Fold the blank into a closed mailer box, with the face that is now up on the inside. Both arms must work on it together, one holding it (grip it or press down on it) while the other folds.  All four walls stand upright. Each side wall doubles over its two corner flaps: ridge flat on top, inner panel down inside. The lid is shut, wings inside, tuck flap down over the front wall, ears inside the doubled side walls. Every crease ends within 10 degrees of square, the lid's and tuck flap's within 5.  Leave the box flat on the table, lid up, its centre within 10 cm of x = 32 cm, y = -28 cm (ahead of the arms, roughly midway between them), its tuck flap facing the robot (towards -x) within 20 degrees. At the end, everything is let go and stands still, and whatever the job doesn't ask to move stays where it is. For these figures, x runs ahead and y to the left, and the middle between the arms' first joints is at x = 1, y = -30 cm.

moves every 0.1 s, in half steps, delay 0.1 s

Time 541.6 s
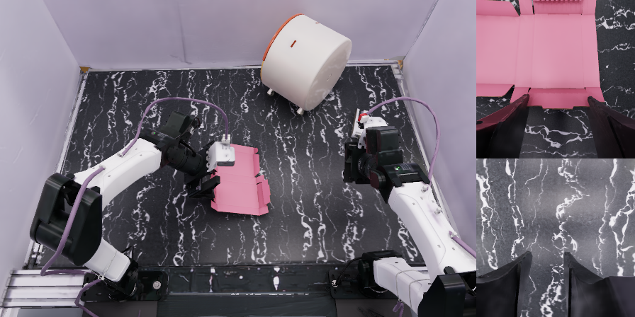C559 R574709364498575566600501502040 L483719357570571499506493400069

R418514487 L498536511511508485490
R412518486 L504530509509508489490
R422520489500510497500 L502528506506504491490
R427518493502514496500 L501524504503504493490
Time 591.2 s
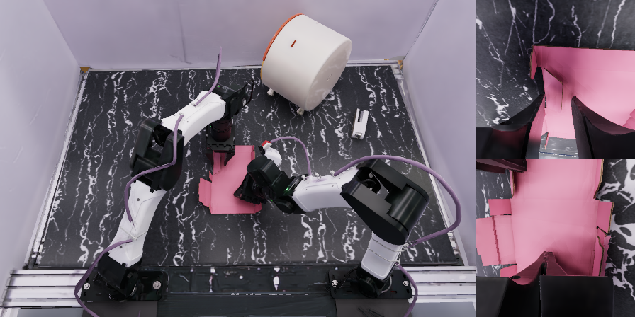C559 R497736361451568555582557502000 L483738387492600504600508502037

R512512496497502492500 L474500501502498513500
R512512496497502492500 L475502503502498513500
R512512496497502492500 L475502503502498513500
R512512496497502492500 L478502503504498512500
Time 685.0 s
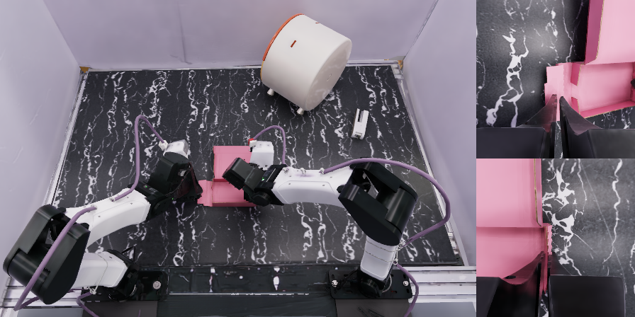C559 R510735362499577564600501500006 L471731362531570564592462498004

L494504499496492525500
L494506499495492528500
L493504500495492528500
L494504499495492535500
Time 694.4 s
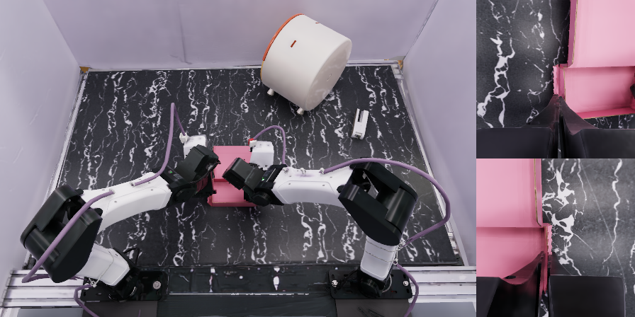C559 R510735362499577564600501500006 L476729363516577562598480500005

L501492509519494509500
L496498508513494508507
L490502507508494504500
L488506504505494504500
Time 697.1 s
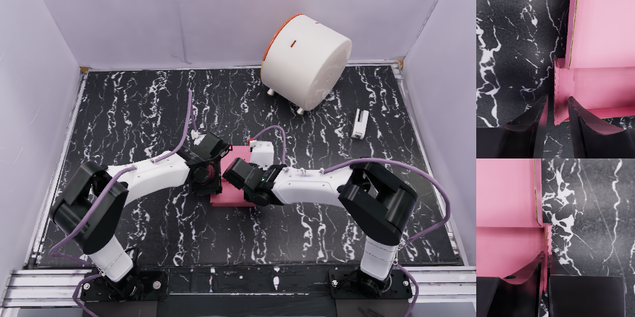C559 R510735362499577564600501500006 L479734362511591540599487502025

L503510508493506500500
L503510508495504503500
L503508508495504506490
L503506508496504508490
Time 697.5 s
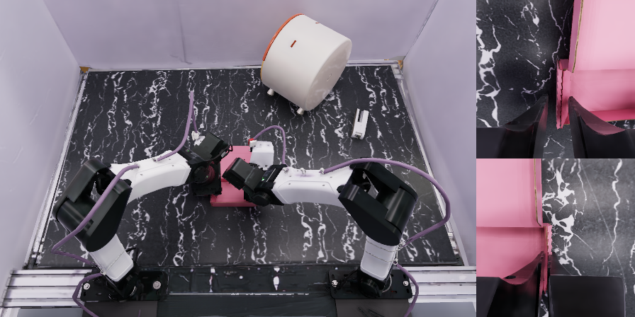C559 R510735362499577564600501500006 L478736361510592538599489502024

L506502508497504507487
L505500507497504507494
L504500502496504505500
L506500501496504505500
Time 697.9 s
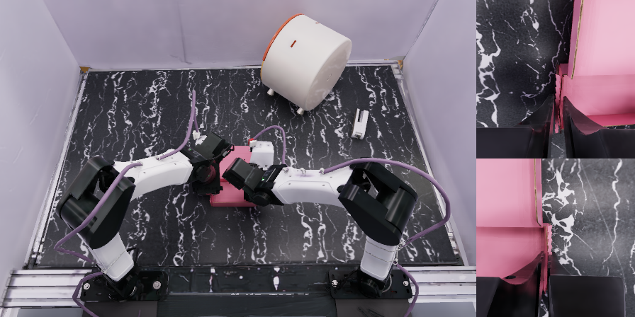C559 R510735362499577564600501500006 L479737362509592539599490502011

L503500500495504503500
L503500500495504503500
L503500500495502503500
L503502500495502503500
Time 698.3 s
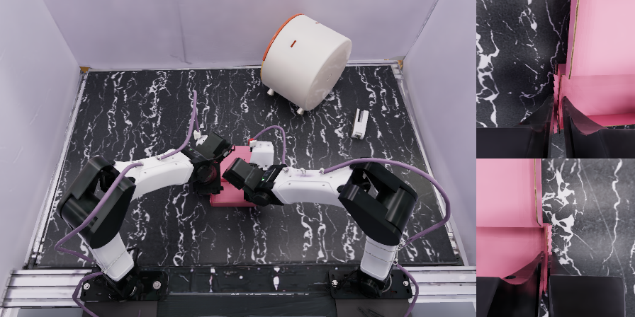C559 R510735362499577564600501500006 L479736362508592539599490502011

hold
hold
hold
hold
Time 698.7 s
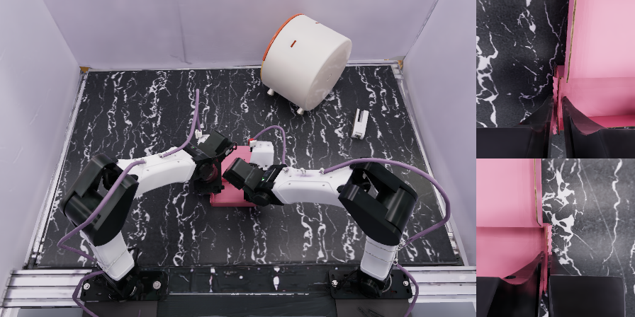C559 R510735362499577564600501500006 L479737363507593537600492502011

hold
hold
hold
L503500500492502503500
L504502502484504509500
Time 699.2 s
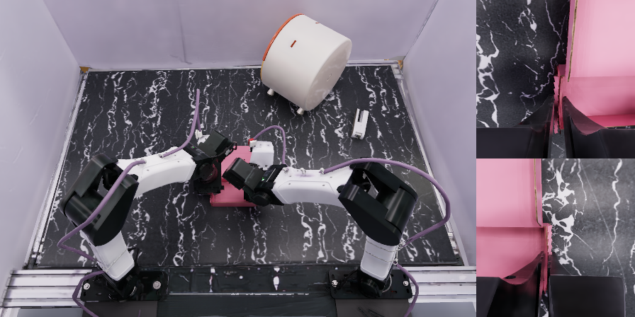C559 R510735362499577564600501500006 L479737363507593537600492502011

L503502500484504509500
L498504494487502506500
L495502493494500502490
L495500493497498500490
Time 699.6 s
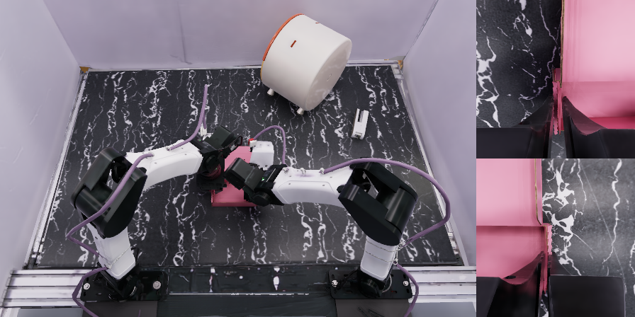C559 R510735362499577564600501500006 L479737363503595531600497500009

L500500497498498497494
L500500497498498497495
L500500497498498497495
L502500496
L502500496
L504500495
L502500496
L502500496
L502500496
L502500496
L502500496
L502500496
L502500496
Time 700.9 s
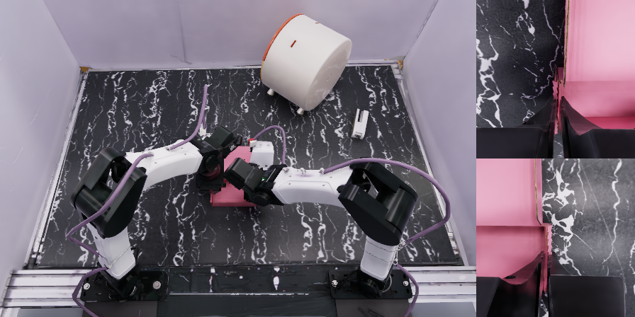C559 R510735362499577564600501500006 L479737363502595531600497500006

L502500496
L502500496
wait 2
R500500500500500500521
R500500500500500500521
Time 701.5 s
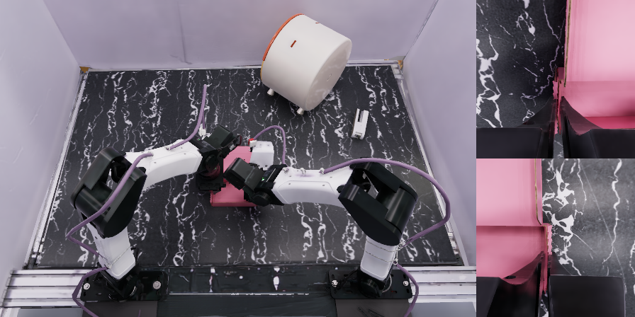C559 R510735362499577564600501500006 L479737363503595531600497500006

R500500500500500500519
L494500502
R498496501 L492500503
L491502504503500505495
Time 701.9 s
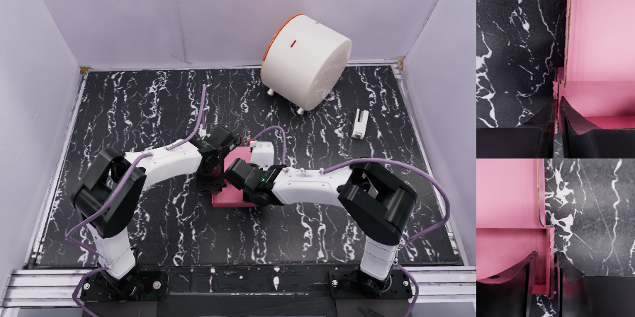C559 R511735362499577564600500500025 L480737362505596529600494501006

R498496501 L492500503503502505495
R502480499500500503500 L492500503503500505495
R507464495499500506500 L492500503
R504446492494498516500 L492500503502500503521
R501424492489498527500 L492500503501500504521
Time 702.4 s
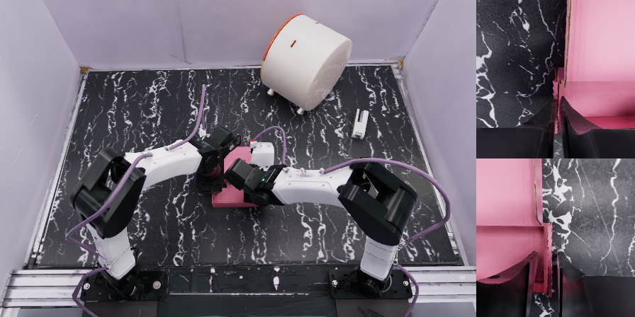C559 R511735361500578562600500501025 L480737362505595529600494501006

R501430504485496538494 L490482500505500504519
R503450515478494542494 L491460501507500500500
R508472519474490543489 L493438505515500497500
R507482517472486544493 L497424507521500495500
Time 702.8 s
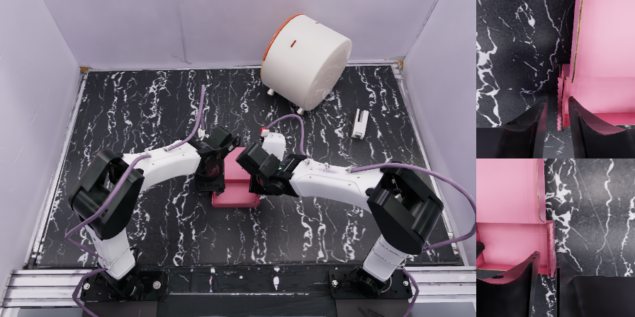C559 R513726363488582556599516499020 L479735362504595530600495501026

R503474518476482549490 L514436517530500498491
R499464520479480554494 L530456523536498499491
R499458523481480557488 L542474522540496501486
R500458522481478557492 L546478524546492500492
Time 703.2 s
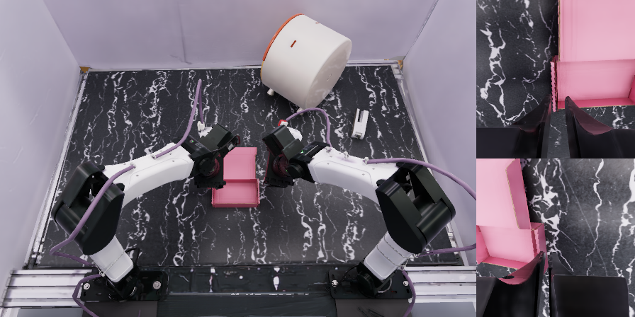C559 R519727366472587542594533495005 L481726362507590542600494498016

R488466535487478558500 L547484526549490500492
R474474547494476558500 L551486531550488499500
R463486555497476558500 L553490534550488499492
R461492559498476557500 L552498532550488499500
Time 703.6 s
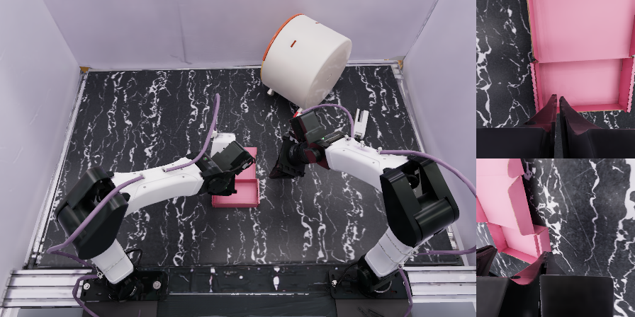C559 R522726371452582531584553492000 L488726361505581558600498495003

R463484565504478558500 L544530528540488501500
R463470570510480559500 L535558522529488504500
R464456564517482549500 L522556521518488502500
R464454567518482551500 L511538516514488500500
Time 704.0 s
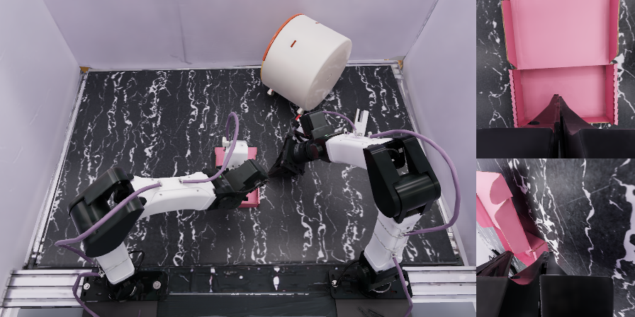C559 R521733376435573522572568488000 L494730362502571570600502495000

R467456567517484552500 L506514513511490495500
R472460561516486545500 L505504511511492495500
R486470546516490533500 L504512509507494495500
R491468533516490523500 L504514509507494495500
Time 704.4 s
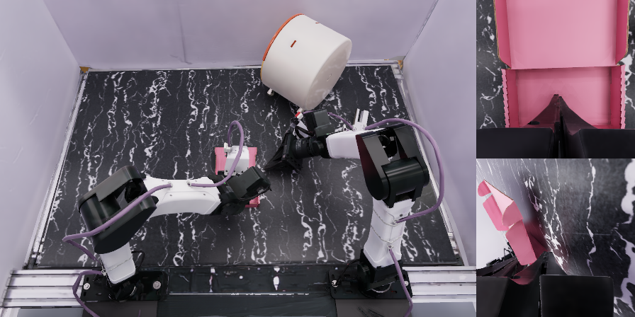C559 R519735381423561519560579490000 L494734362501569572600502497000

R493470529517492517500 L507514510507494495500
R497478527515494514500 L507514510505494497500
R497478527514494512500 L509518509506494498500
R493474525515494511500 L506524508504496499500
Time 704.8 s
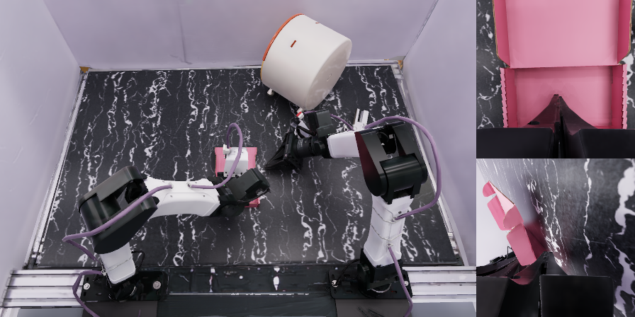C559 R519735382420557519557582491000 L494734362501569573600501497000

R492472523515494511500 L505528507504496499500
R492470523515494511500 L499526506504496499500
R490470521514494510500 L498520504504496499500
R492472520514494510500 L499516506504496499500
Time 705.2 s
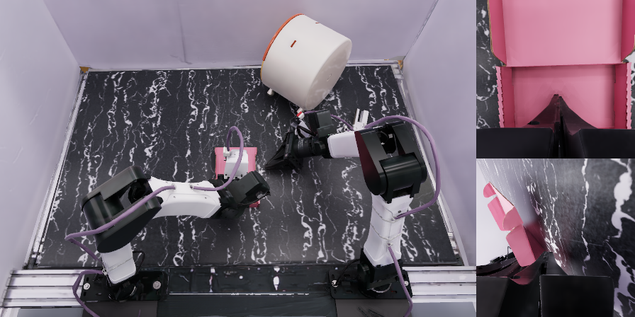C559 R519735383420556519556582492000 L494736361501568573600501497000

R492474520513494508500 L498516504
R494478519512496506500 L498516504
R496486512508498504500 L498516504
R499496506 L498516504
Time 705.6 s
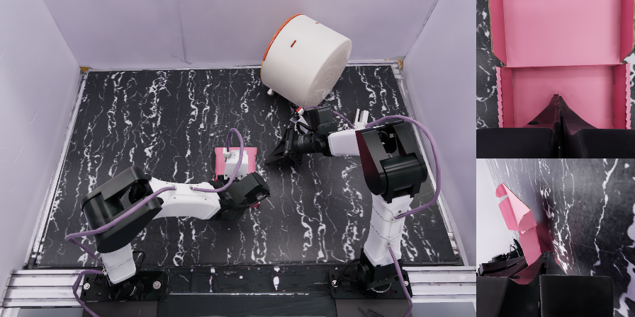C559 R519732385417552520553585497000 L494736361501567574600501498000

L498516504
L497516502
L498516501
L497516500
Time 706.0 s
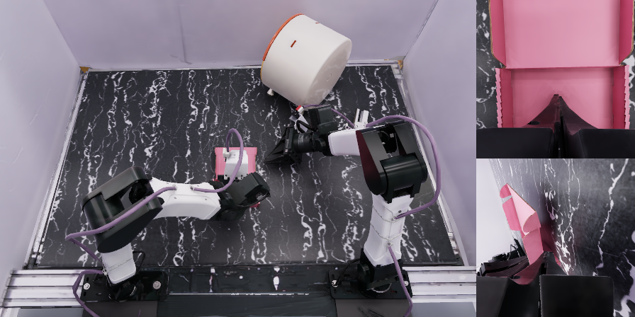C559 R518731385417551521552585499000 L495736362501566575600500498000

L496516498
L497516495
L497516495
L495516493
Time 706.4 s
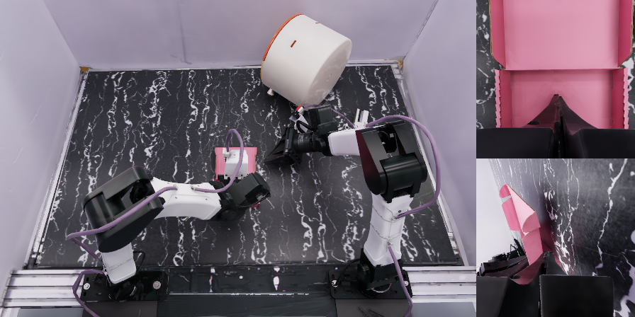C559 R518731385417551520552585499000 L495736362501565576600499499000

R488512501 L497514495
R477524502 L495514493494500502500
R466524500 L497514492494500502500
R457516501 L495514493494500502500
R456504499 L495516493495500503500
R462496502 L495516493495500503500
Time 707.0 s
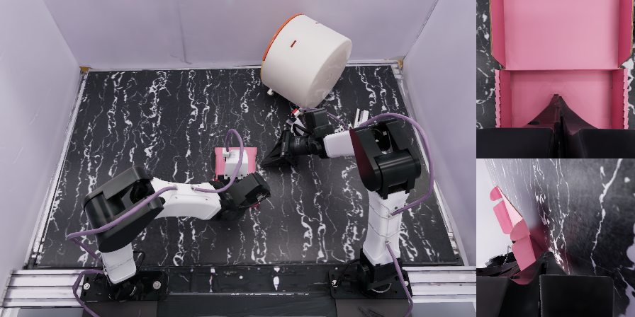C559 R516735385417552519553585498000 L495736362501565576600499499000

R469496505 L495516493495500503500
R472498505 L495516493495502503500
R474490501 L495516493495502503500
R476480497 L495516493495502503500
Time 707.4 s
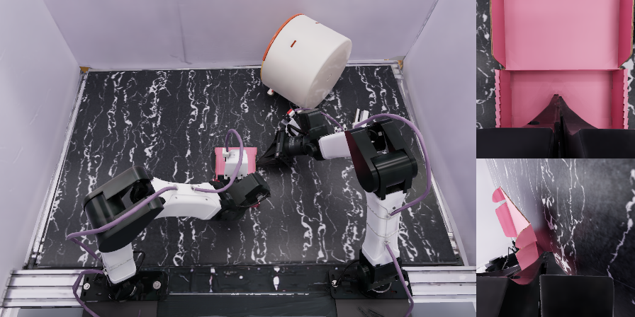C559 R512735385417552520552585499000 L495736363501565576600499500000

R479462495500504503500 L495516493493502505500
R479442495502504506500 L497516492493502505500
R481428487503504508500 L497516492493502505500
R481418477503502505500 L497516492493502505500
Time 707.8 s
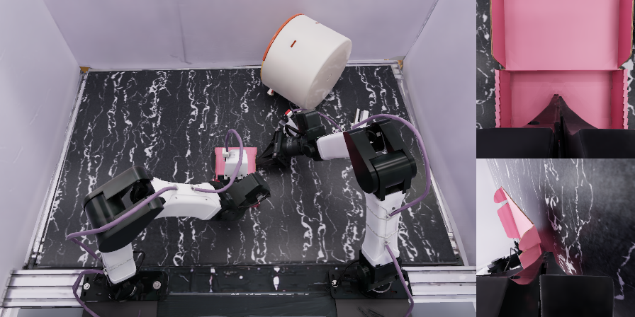C559 R511733384416551520552585497000 L495736363501565576600499500000

R484422463 L495516493493502505500
R487436446 L497516492493502505500
R494456439492502499500 L497516492493502505500
R497472433489502498500 L497516492493502505500
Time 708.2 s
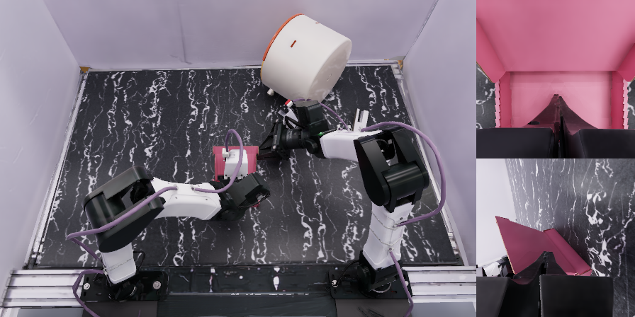C559 R508721383415547522549587503000 L495736363501565576600499500000

R499488447488504496500 L497516492493502505500
R500496461489504495500 L495516493493502505500
R499500471491504497500 L495516493493502505500
R500502476492504496500 L495516493493502505500
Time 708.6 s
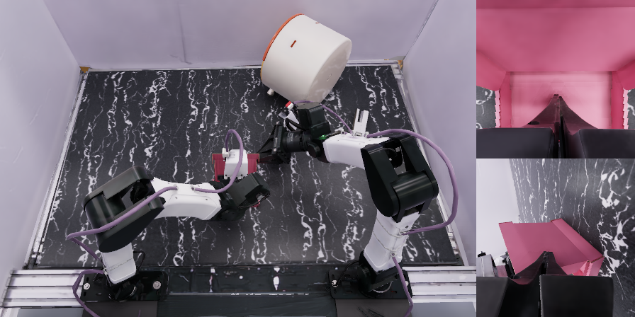C559 R508718379415547521549587502000 L495736363501565576600499500000

R498502477493502497500 L497516492493502505500
R498502477493502497500 L497516492493502505500
R498500480493502497500 L497516492493502505500
R500500486 L497516492493502505500
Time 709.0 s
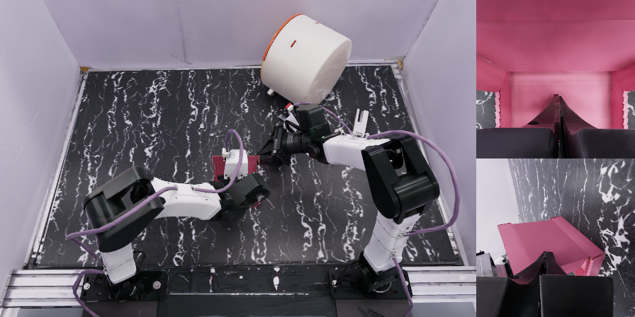C559 R508718377415548521549587500000 L495736363501565576600499500000

R501502494 L497516492493502505500
L497516492493502505500
L495516493493502505500
L495516493493502505500
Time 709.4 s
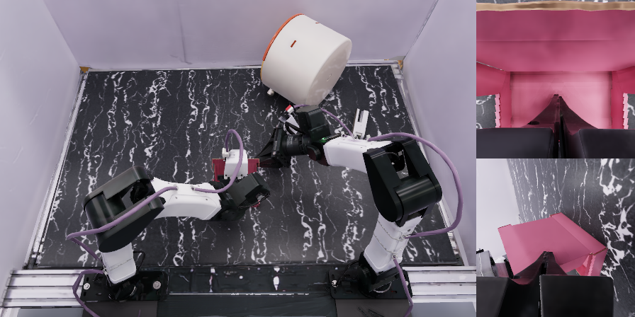C559 R508718376416549521550587498000 L495736363501565576600499500000

L491492480493500505514
L487470468493500505508
L482448454498500504519
L486428441500504500510
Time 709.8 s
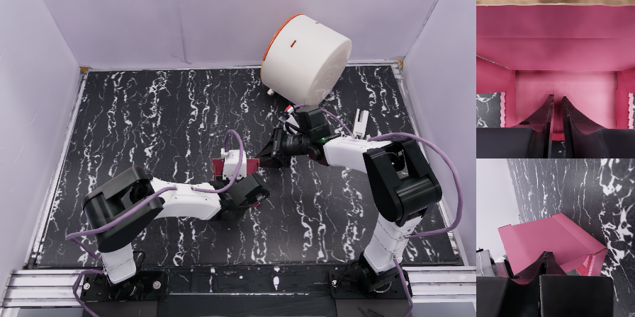C559 R508718376416549521550587498000 L493736361498565576600501501010

L491432428512502496538
L488448420522500497529
L485470440520496501521
L494500470518494502500
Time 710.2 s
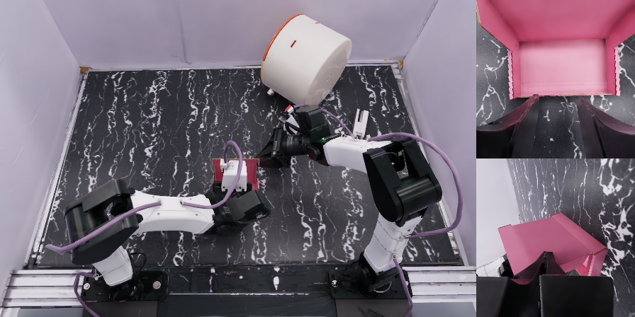C559 R508718376416549521550587498000 L494730349503563577600500496047

L508514501519490499500
L507518520518490497500
L509518523513494498500
R501500487 L507498524511496495500
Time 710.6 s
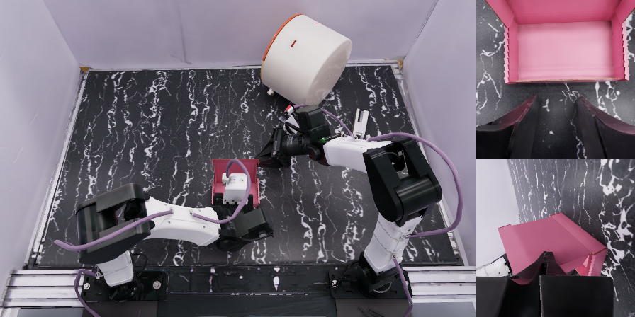C559 R508718376416549521550587498000 L493735346500560580600503498048

R501496473500498500500 L511482529510496493500
R500498458 L500486524508498497500
R496488459 L491488519507498500500
R495482472507500503500 L492488513507500503500
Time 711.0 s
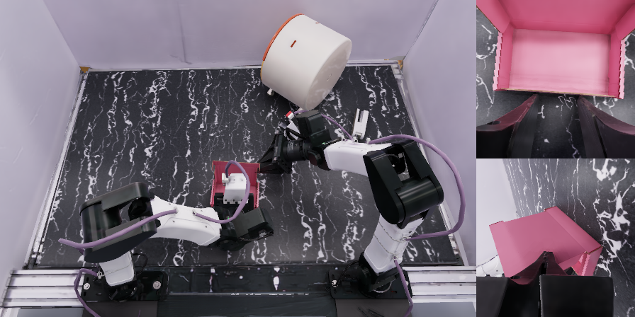C559 R509720371416551518551586495000 L494736348501558581600500499048

R494486485508500504500 L497484509507500503500
R495490489508502504500 L497484509
R495494489508502504500 L497484509
R495492489507502503500 L497484509
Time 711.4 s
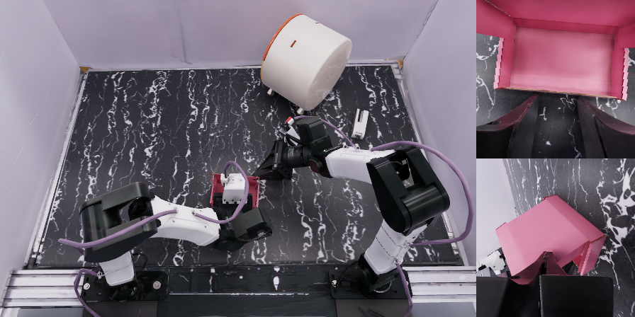C559 R509721366416551518551586496000 L494736348501558582600499500048

R493488493508502504500 L497484509
R495488496509502503500 L497484509
R498490494508502504500 L499486508
R499488498507502503500 L500486507
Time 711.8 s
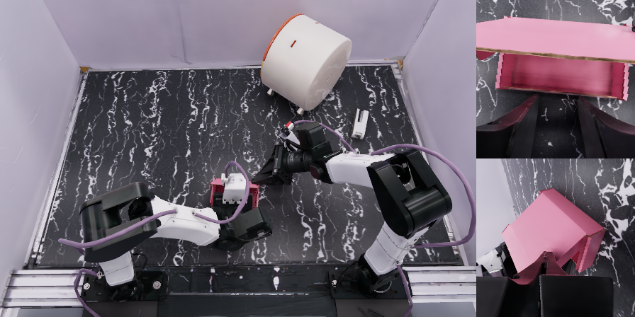C559 R509722363416551518551586496000 L494736349500557582600501499048

R498486504508502504500 L501488504
R494484509508502504500 L504488502
R496484508507500503500 L506490501
R496486508507500503500 L506492501
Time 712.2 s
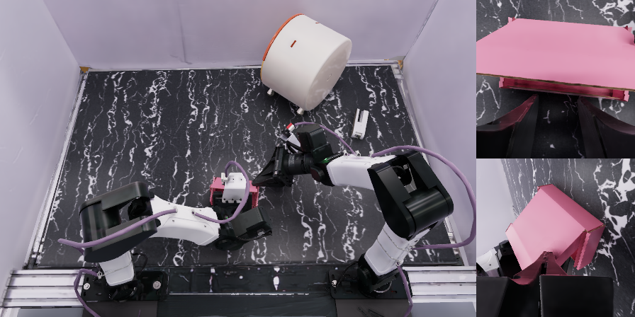C559 R509722363416551519551586497000 L493735350499556583600502499048

R495486506507500503500 L504494499
R495486506505500504500 L504496499
R495488506 L504498499
R496492505 L506498501
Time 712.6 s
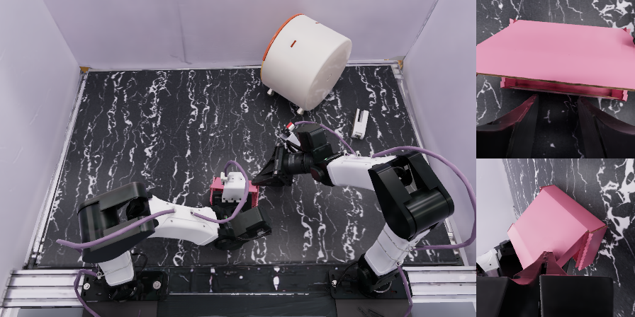C559 R509721363416550519551586498000 L493735350499556583600502499048

R498494504 L506498501
R500496503 L506498501
hold
hold
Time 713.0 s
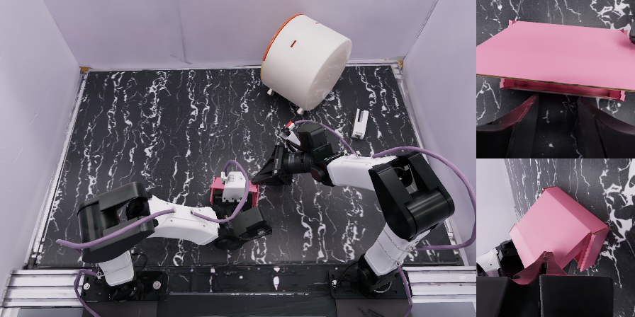C559 R508721363415549520550586499000 L493734350500556583600501499048

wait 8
L496500476494512499500
L491498452490524500500
R498500497 L478494430483522500500
R497504495 L465496415475518503500
R495510489 L467492428475512506500
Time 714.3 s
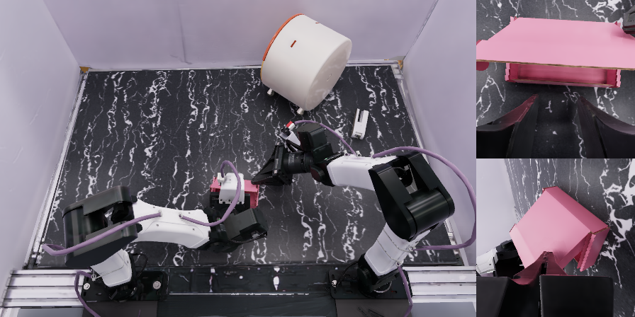C559 R508721363415549520550587498000 L493731346506557582600498494048

R494518485 L462490446474506511500
R495528479 L478492472479502512500
R498540472 L502492486485502510500
R502554472497502495500 L511498492489502505500
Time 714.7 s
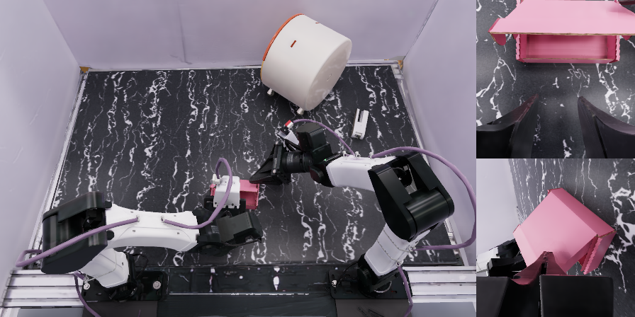C559 R507720363414547521548588501000 L491726340508564577600499490048

R503560473494502495500 L504510492492502506500
R504564478495504493500 L493522490491502509500
R506568481493504493500 L491524491494502509500
R507558483495504493500 L493524493493502507500
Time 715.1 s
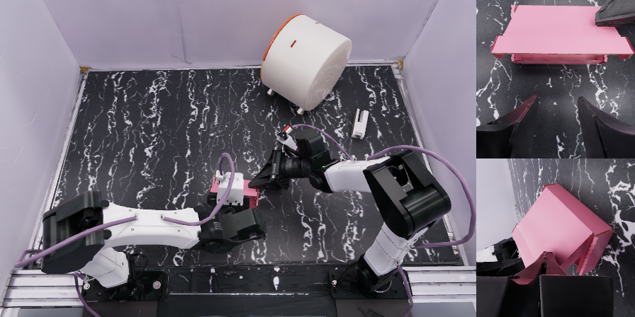C559 R506723361414546520548588502000 L492724340509565576599498490048

R507554485495504493500 L493524493493502507500
R509550484495502493500 L494520492495502506500
R509548484495502493500 L494516495496500505500
R510552483493502493500 L495510496
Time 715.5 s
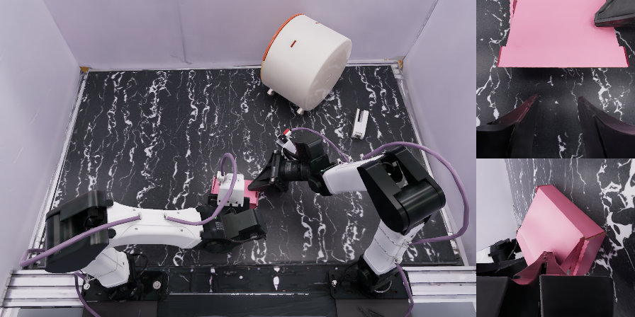C559 R506726361414546521547588502000 L492726339508567574599500490048

R511552480493502493500 L496506498
R512552479493502493500 L496502498
R514550475493502493500
R513544476493502493500
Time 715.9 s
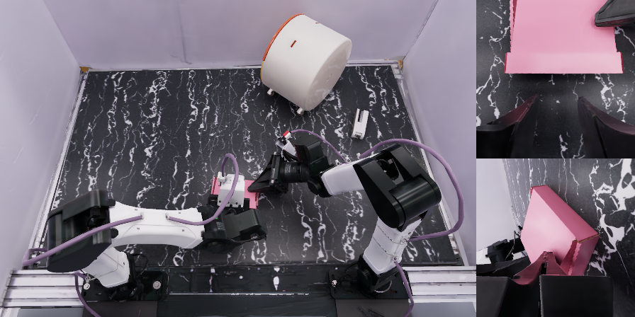C559 R506728361414546521547588502000 L492727339507567574599501490048

R512540479493502493500
R511538480493502493500
R511538480493502493500
R511538480491502491500
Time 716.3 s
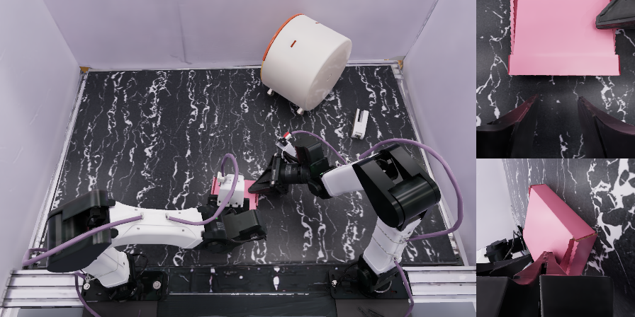C559 R506729360414545521547588503000 L492727339507567574599501490048

R511538480491502491500
R510534483491502491500
R506524488494502495500
R504512495
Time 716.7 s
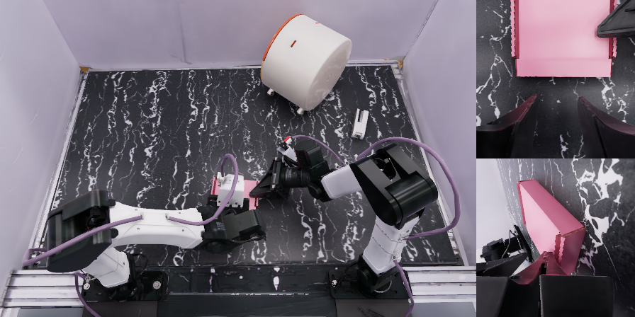C559 R507732359414548520549587500000 L491727339507567574600501490048

R504512495
R504512495
R504512495
R503510493
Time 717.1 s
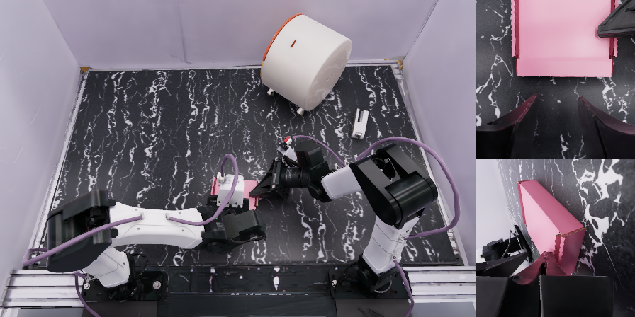C559 R507732359414547521548588500000 L491727339507567574600501490048

R504510495 L518498519
R504510495 L530498533
R504510495 L536498538
R504510495 L540500540
R504510495 L540500536501506494500
R504510495 L534506528500506493500
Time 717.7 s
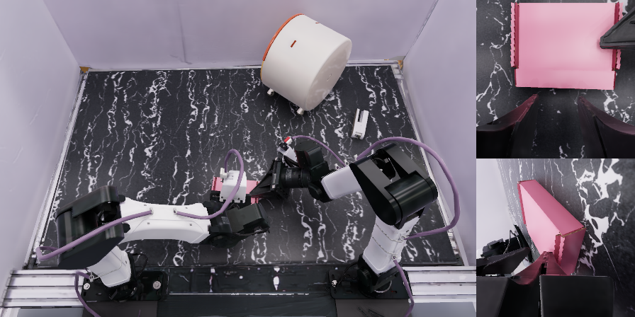C559 R507732359414547521548588500000 L492729343504567574600503492048

R504510495 L531512520500506493500
R504510495 L528510512501506494500
R504510495 L523514508499506496500
R504510495 L516518506
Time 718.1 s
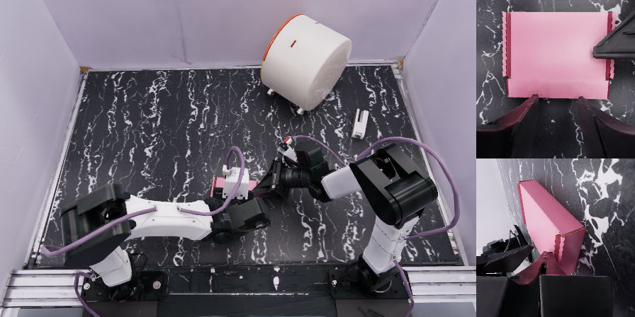C559 R507732359414547521548588500000 L494730345506567574600501491048

R503510493 L512518506
R504510495 L509522506
R504510495 L507522507
R504510495 L505520504
